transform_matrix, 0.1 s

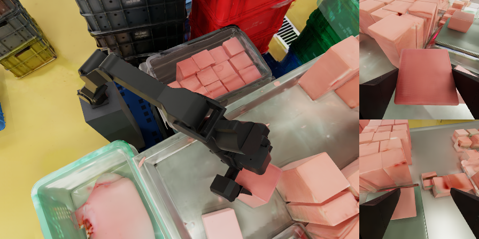R 357 -443 270, 76 0 -64, -1 -100 -2, 86. L 349 -25 198, 47 -64 -61, -80 -60 1, 81. Camera 162 -15 759, 11 31 -94, 93 -36 -1
right matrix: 0.644 -0.014 0.765 0.357 -0.023 -1.000 0.001 -0.443 0.765 -0.018 -0.644 0.270; gripper: 0.086
left matrix: 0.370 -0.800 0.472 0.349 -0.484 -0.600 -0.637 -0.025 0.793 0.007 -0.609 0.198; gripper: 0.081

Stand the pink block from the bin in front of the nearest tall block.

right matrix: 0.643 -0.014 0.766 0.357 -0.022 -1.000 0.000 -0.443 0.766 -0.017 -0.643 0.270
left matrix: 0.385 -0.801 0.459 0.355 -0.504 -0.599 -0.622 -0.033 0.773 0.008 -0.635 0.184; gripper: 0.040
